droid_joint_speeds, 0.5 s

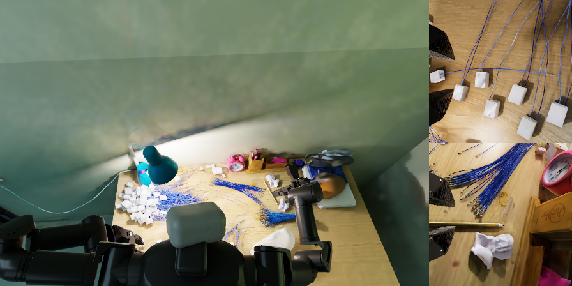R joints -15 -42 1 -95 2 68 64, 464 -405 78, 33 34 -88, 45 -88 -17, 27. L joints -9 110 -49 -153 -127 -35 9, 147 257 117, 0 -32 -95, 95 31 -10, 40. Camera -106 -42 1388, 56 -1 -83, 1 -100 3

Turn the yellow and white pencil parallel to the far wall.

[-0.06, 0.02, 0.06, 0.06, 0.02, -0.01, -0.02, 0.72, 0.00, 0.00, 0.00, 0.00, 0.00, 0.00, 0.00, 0.55]
